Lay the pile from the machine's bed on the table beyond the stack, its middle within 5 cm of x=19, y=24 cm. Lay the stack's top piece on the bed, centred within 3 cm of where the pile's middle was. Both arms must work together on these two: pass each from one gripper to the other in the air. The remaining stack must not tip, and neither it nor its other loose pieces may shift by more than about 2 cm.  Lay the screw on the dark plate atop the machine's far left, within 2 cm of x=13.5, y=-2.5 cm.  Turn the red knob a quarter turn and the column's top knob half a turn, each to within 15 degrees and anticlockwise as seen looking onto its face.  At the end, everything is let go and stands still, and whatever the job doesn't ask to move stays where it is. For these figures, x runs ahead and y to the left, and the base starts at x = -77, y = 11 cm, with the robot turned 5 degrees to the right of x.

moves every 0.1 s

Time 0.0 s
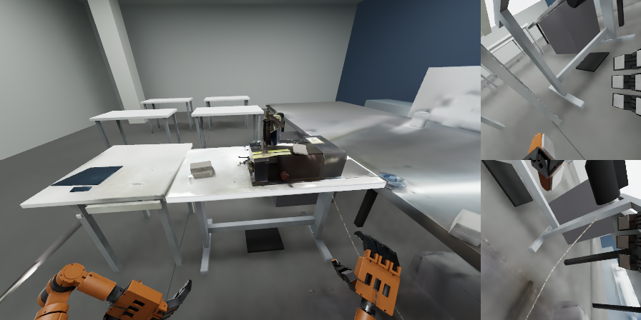C527 R612685356489580559401497486114e607645241 L399698342469526591595504531121e386644249 E500526

R500493500e500493500 L500493500e500493500 B500500502
R501487498e500486499 L501488498e500486500
R502483498e500482499 L501484498e500482500
R502483499e500482499 L501483499e500482500
R501483499e500483499 L501483499e500483500
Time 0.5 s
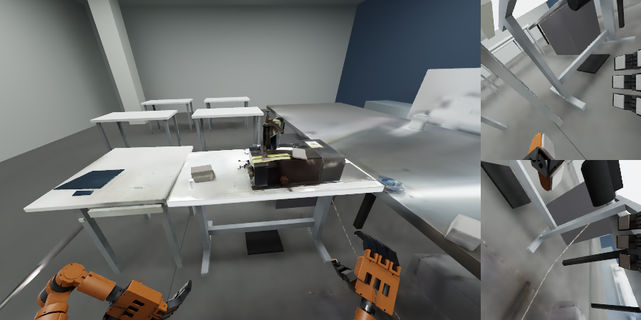C527 R611679361489580559401497486114e607641245 L398692344468526591595504532121e386639252 E500526

R501483499e501483499 L501483499e501483500
R501483499e500482500 L500483499e501482500
R501483499e500482500 L500484499e500482500
R501483499e500482499 L501484499e500482500
R501483499e500483499 L501483499e500483500
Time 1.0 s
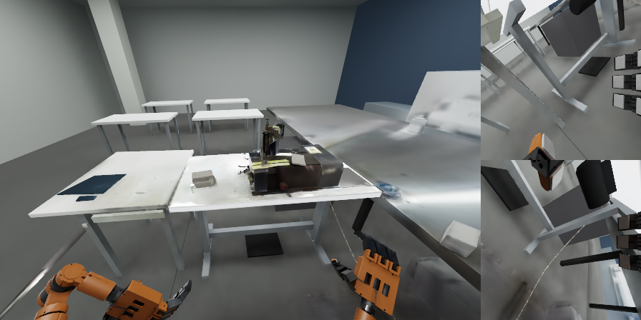C527 R610684360489580559401496486114e605646245 L397697345469526591595504531121e385644253 E500526

R501483499e501482499 L501483499e500482500
R501483499e500482499 L501483499e500482500
R501483498e500482499 L500483498e501482500
R501483499e501482499 L500484498e501482500
R501483499e500483499 L501484499e500483500
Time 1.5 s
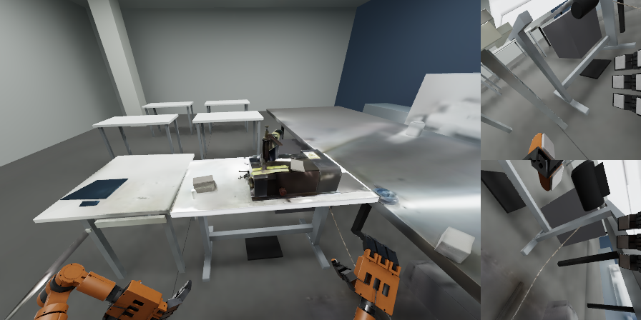C528 R614688362488580559401496485114e610649247 L400701346468526591595504532121e390647253 E500526

R501483499e500483499 L501483499e500482500
R501483499e500482500 L501483499e500482500
R501483499e500482499 L501483499e500482500
R501483499e501483499 L501483499e500482500
R501483499e501482499 L501484499e500483500
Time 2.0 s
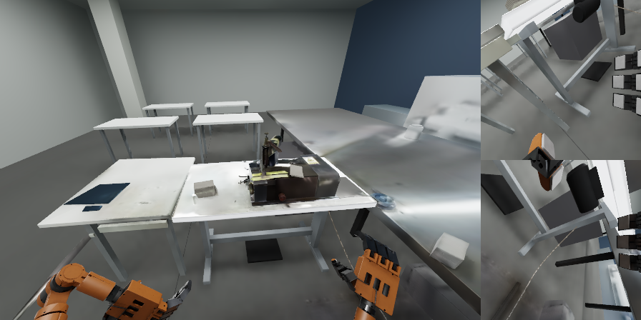C528 R609680360488580559401496484114e606641245 L396693342467526591594504533121e386640249 E500526

R501483499e500482499 L501484499e501482500
R501483499e500482499 L500483499e501482500
R501483499e500482499 L500483499e500482500
R501483499e501482499 L501484499e500482500
R501483499e501482499 L501483499e500482500
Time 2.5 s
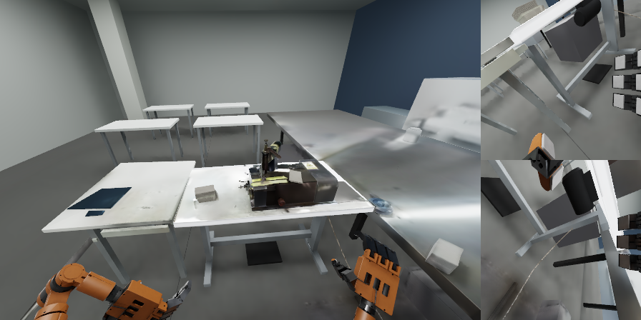C528 R615682356489580559401496486114e610643241 L402695342469526591595504531121e390641250 E500526

R501482499e500482499 L501483499e500482500
R501483499e500482499 L501483498e501482500
R501483499e500483499 L501483499e501483500
R500483499e500483499 L500484499e500483500
R501483499e500482499 L500484499e500482500
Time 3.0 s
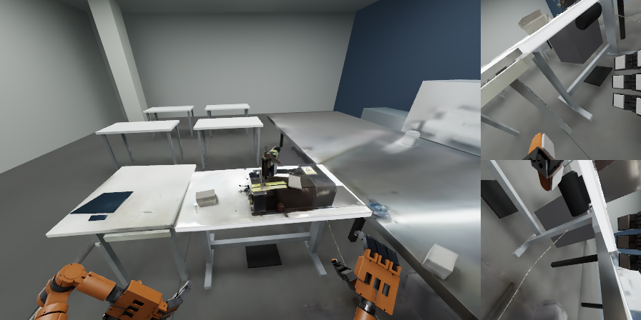C527 R613679362489580559401496486114e609640246 L400691345468526591595504532121e388638253 E500526

R501483498e501482499 L501483499e500482500
R501483498e501482499 L501483499e500482500
R501483499e500482499 L501483499e500482500
R501483499e500482499 L501483499e500482500
R501483499e500483499 L501483499e501483500
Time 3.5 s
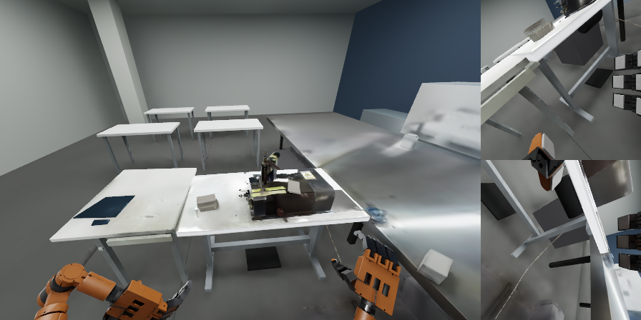C528 R614683360489580559401496486114e609644245 L401696345468526591595504532121e389642252 E500526

R501483499e500483499 L500484499e501483500
R501483499e500482500 L500484498e500482500
R501483499e500482500 L501483499e500482500
R501483499e501482499 L501483499e500482500
R501485499e501485499 L501486499e500485500
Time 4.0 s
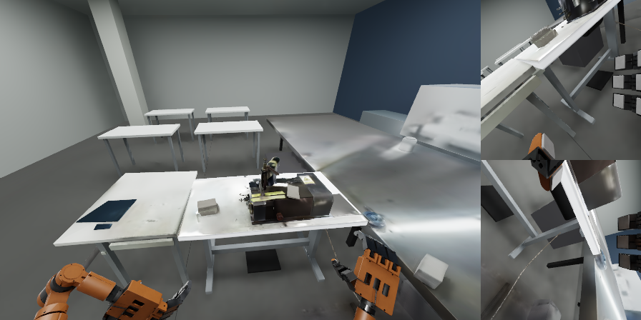C528 R611686361488580559401496485114e607647246 L398698344468526591595504532121e387646252 E500526

R501492499e500492499 L501493499e500492500
R501498499e500497499 L500498499e500497500
Re500499499 Le501499500
Re500499499 Le501499500
Re500499499 L501501499e500499500
L501501498
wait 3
R500499502498500502500 L505496501500498497492
R499498504495500504500 L511492503500495495492
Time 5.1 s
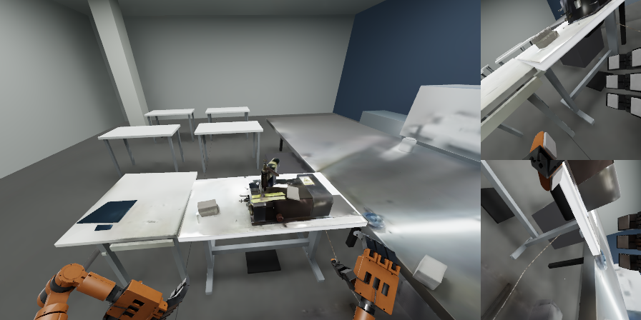C528 R614684360486581557401494485114e613645243 L403696342466527590594503535113e393644249 E500526

R495496508490500509500 L516488504500493492500
R494495512487499513500 L519484504500492490500
R491493513484498514500 L523480504500490487500
R490489514482497515500 L526478504499488485500
R488486513483496513500 L526476503498489484495
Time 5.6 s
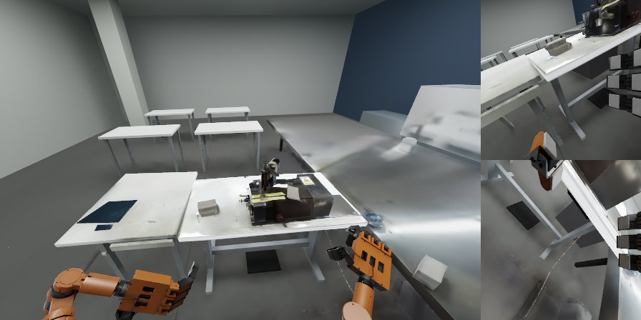C528 R610680367466589532406469488114e619644237 L414687344457537582584483552110e405645249 E500526

R486483513485495512500 L526474501498490483495
R486484511486494510500 L524473500497490482500
R485483509487494509500 L524473499497491482500
R484482508488493507500 L523471499497492483496
R482480508489492507500 L521471498496492482500
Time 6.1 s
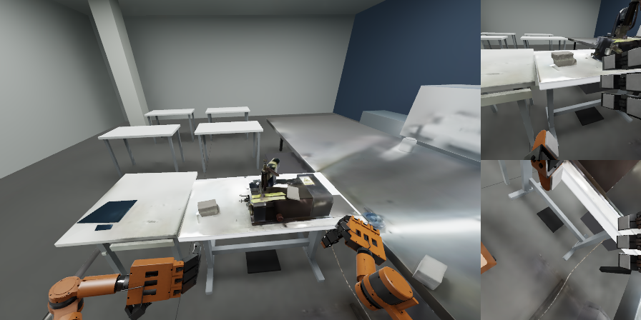C528 R603671371452588503413453487114e621643242 L427673343459557571564462567103e419643250 E500526

R482476508489491506500 L520470497495493482500
R480474508488489505500 L520469496495494482500e515496498
R478469507488487503500 L518468495495495481500e509498495
R474465506488486504500 L516467494496496481500
R471460504489482502500 L515466493496497481496
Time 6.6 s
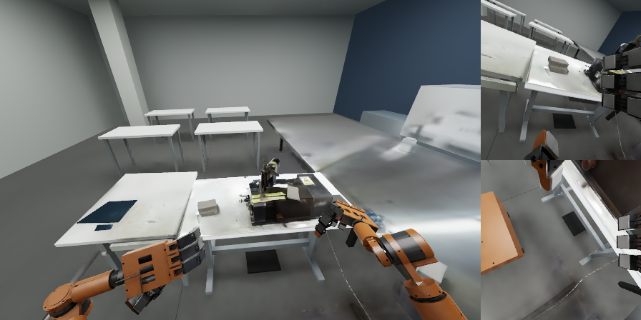C528 R591656374451582471419445479114e626638262 L436657340476575561541451577100e428641251 E500526

R468454503490479501500 L514465492495497481500
R466450500493476500500 L512465492495498481500e504500491
R465449498495474499500 L512464491495499481500e499502485
R468454494499473499500 L509463490495499481500
R470455493503473499500 L507464488495500481500
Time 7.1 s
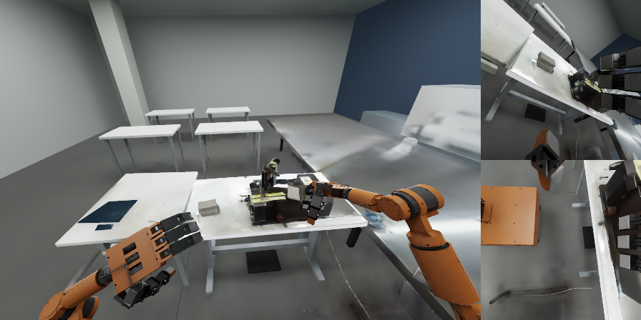C528 R575631372475580446434445449114e631626283 L443638335504585552521449583098e433640249 E500526

R475463491508474499500 L505463488496501481495e501501489
R480469490512475499500 L504462488496501481495e496503483
R483475489514477500500 L501463487495502481500
R487480489516479501500 L501462485496503480500
R491486489518481502500 L499464485497503481500e498502485
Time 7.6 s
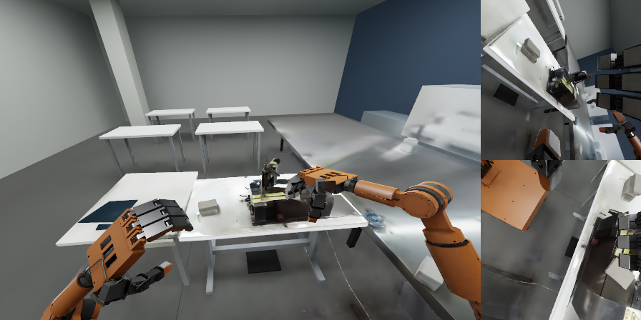C528 R566618367498593463464465414114e639624281 L444618328537582544506451587092e436639244 E500526

R493490489519482503500 L496465485497504483500e491505480
R495492491517486504500 L495469487497504485496
R497495491514489504500 L495475488497503487500
R498498494509493502500 L496481491498502490500e490503483
R498499496505496502500 L497485493500502493500e483506480
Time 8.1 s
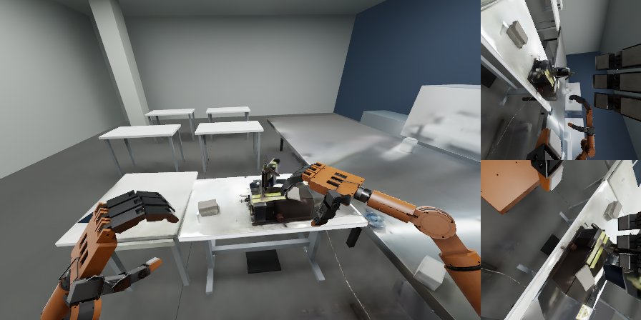C528 R565615363499599489484489402114e647626268 L442604322558572537500454589087e433640237 E500526

R499499499502498501500 L498493496499502496500
hold
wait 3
B505501498
B510501495
B515502493
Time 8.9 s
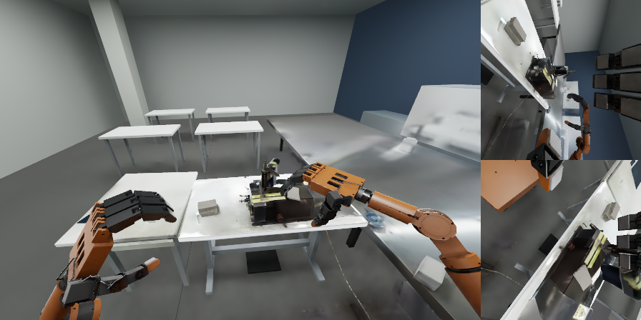C528 R565614363499600490485490402114e647627268 L442603321560571537500454589087e431641236 E500526

B518503492
B519504491
B519504491
B519504491
B519504491
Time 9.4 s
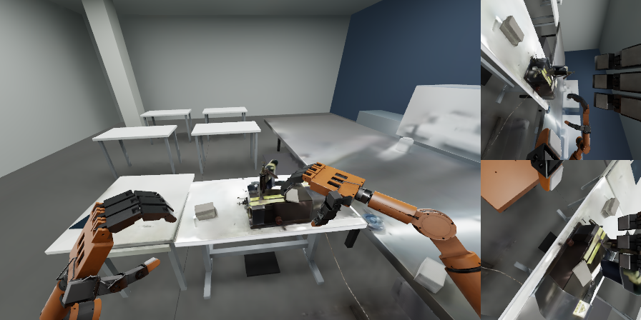C528 R562616363499599490484490402114e643628266 L438604323561571536501454589087e426643237 E500526

B520504491
B520504490
B520504490
B519504490
B519504490
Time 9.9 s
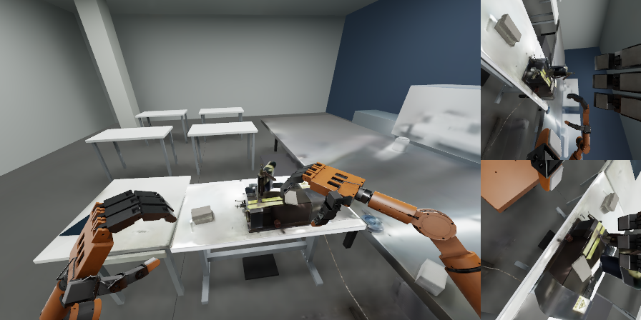C527 R562611362499599490484490402114e643623265 L438599322561571536501454589087e426637236 E500526

B519504491
B519505491
B519505491
B519505490
B519504490
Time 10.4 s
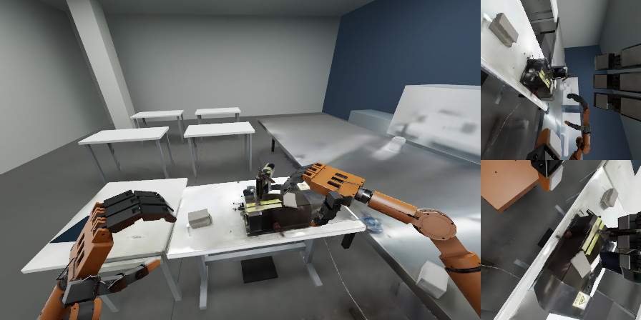C527 R562613363499599490484490402114e643625266 L439601324561571536501454589087e426639238 E500526

B519504490
B519504490
B520504491
B520504491
B520504490
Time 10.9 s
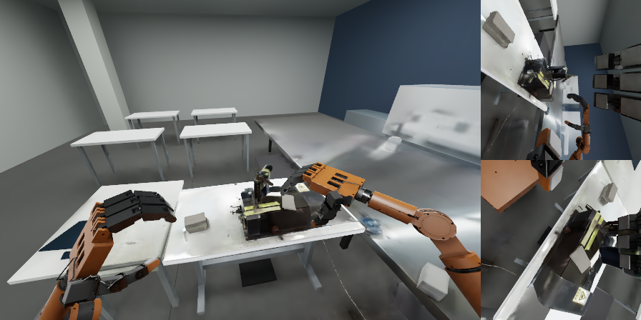C527 R562614363499599490484490402114e643626266 L439602323561571536501454589087e427641237 E500526

B519504490
B519504490
B519504490
B519504491
B519504491
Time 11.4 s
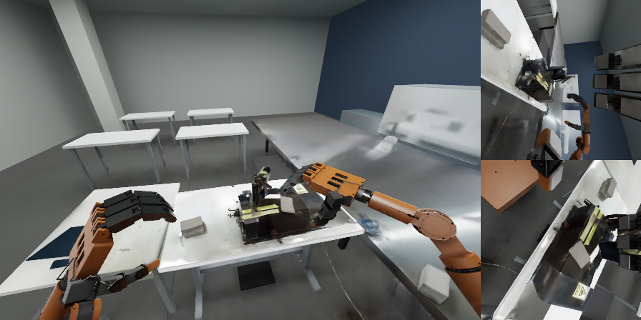C528 R564615359499599490484490402114e646627262 L441604319561571536501454589087e429642233 E500526

B519505491
B519505491
B519505490
B519504490
B519504490
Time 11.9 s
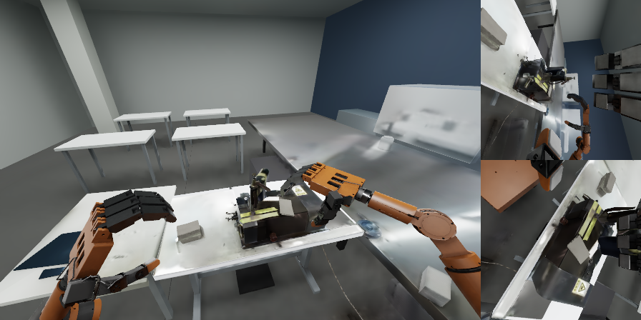C527 R563613364499599490486490402114e646626269 L441602322560571537500454589087e430640236 E500526

B519504490
B519504490
B519504490
B519504491
B520504491
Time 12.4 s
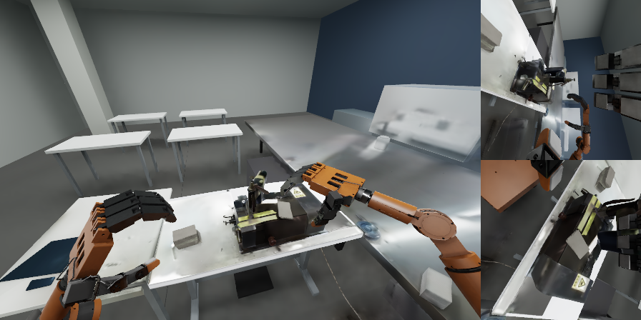C527 R564612361499599490486490402114e647624266 L441600318560571537499454589087e431638232 E500526

B520504491
B520505491
B519505490
B519505490
B519504490
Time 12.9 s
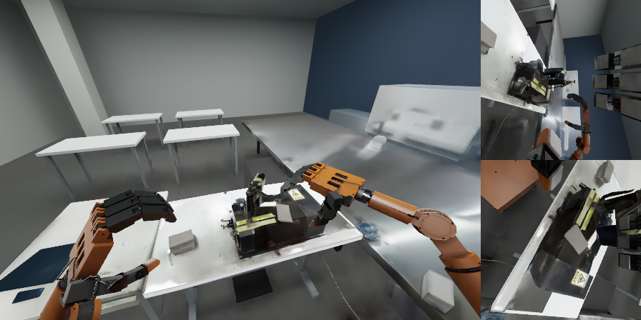C528 R563616362499599490483490402114e643628265 L439604322561571535501454589087e427642236 E500526

B519504490
B519504491
B519504491
B519504490
B519504490
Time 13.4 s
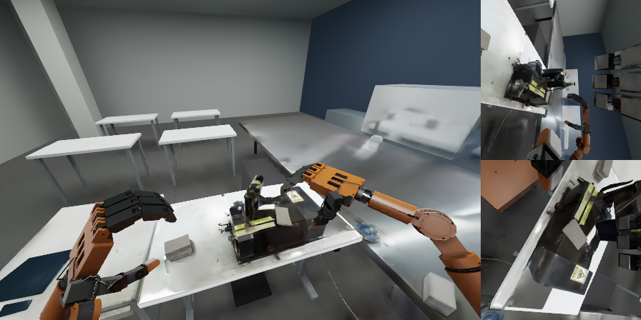C527 R562613364499599490484490402114e643625267 L438601324561571536501454589087e427640238 E500526

B519504490
B519504490
B519504491
B519504491
B519503491
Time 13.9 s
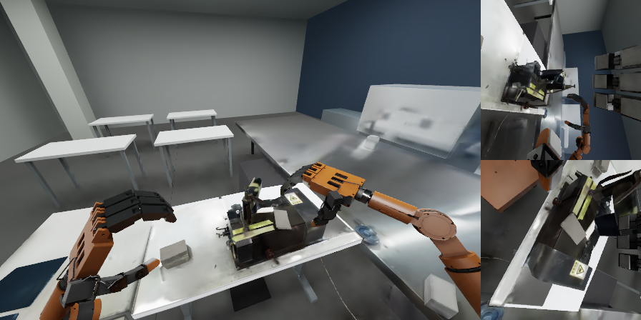C527 R564614364499599490482490402114e643627266 L440603326561571535503454589087e426641240 E500526

B519503490
B519503490
B520503490
B520503490
B520503491
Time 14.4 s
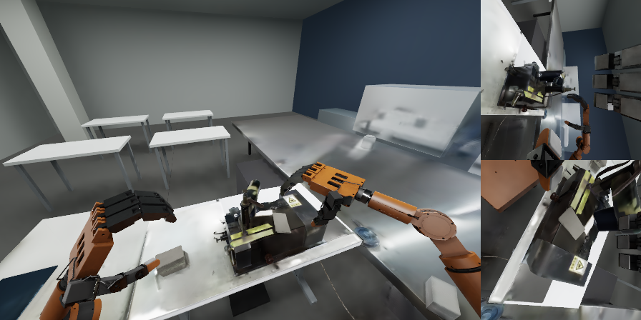C527 R560615363499599490484490402114e641627266 L437603323561571536501454589087e425641237 E500526

B520503491
B519502491
B519502491
B519502490
B520502490
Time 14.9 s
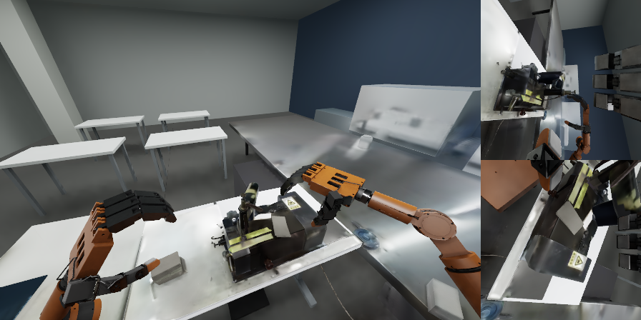C528 R562614364499599490483490402114e642626266 L438602325561571535502454589087e426641239 E500526

B520502490
B520502490
B515501493
B510501495
B505500497
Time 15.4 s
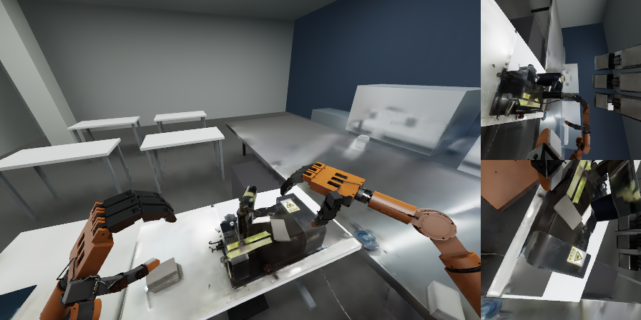C527 R561612363499599490484490402114e642624267 L438600323561571536501454589087e426639237 E501527

hold
hold
hold
E557626
E557626
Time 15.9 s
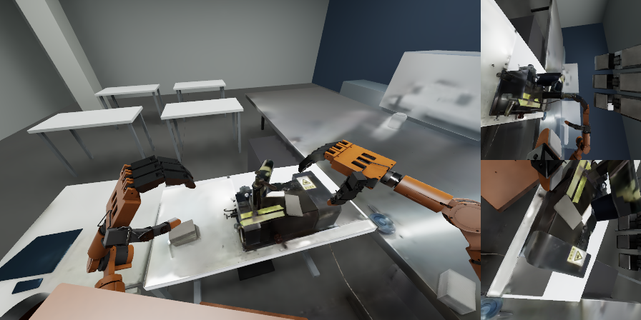C536 R577610354498599490472490404114e646622248 L450598329565571528512454588087e427636246 E508537

E521581
E502521
hold
hold
R498502500500502500500
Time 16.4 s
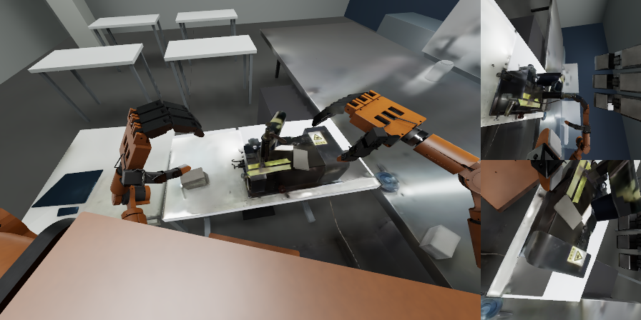C553 R586609345497599490465490407114e647621234 L458597330567571523518454587087e429636248 E511551

R496503500500504500500
R494507502500507499500
R491509502500510499500
R489511503500511499500
R489512504499512499500
